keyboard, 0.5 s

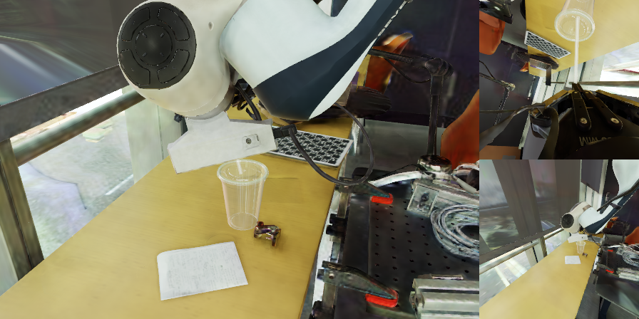R -30 207 628, 13 44 89, -96 27 1, 5. Camera 473, 0 44 90, 100 0 0

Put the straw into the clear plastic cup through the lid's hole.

> d18 f3 s3 i7 e9 j6 x4
